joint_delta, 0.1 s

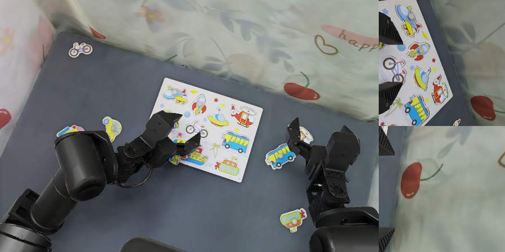R joints 2 -13 -10 -145 -33 82 -11, 487 -234 137, 81 12 -57, 14 -99 -1, 108. L joints 4 22 -11 -145 45 83 24, 391 73 61, 63 -32 -71, -47 -88 -2, 63. Camera 173 -3 1015, 23 7 -97, 31 -95 0

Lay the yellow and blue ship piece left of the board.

L625442487428501467646501
